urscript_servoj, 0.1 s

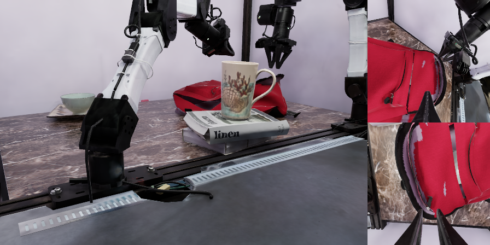R joints 12 96 90 -83 -11 -87, 297 -322 173, -2 20 -98, 99 10 0, 28. L joints -52 138 137 -35 30 -14, 335 -152 220, 4 -86 -51, -81 -32 49, 0. Camera -552 563 269, 83 -49 -25, -51 -86 -1
servoj([0.2034, 1.6773, 1.5774, -1.4453, -0.1924, -1.5227]) # right
rq_move(180) # right
servoj([-0.9009, 2.4129, 2.3984, -0.6181, 0.5277, -0.2395]) # left
rq_move(255) # left

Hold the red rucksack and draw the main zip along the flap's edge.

servoj([0.2066, 1.6775, 1.5777, -1.4477, -0.1948, -1.5240]) # right
rq_move(179) # right
servoj([-0.9334, 2.5151, 2.4051, -0.4987, 0.5151, -0.2517]) # left
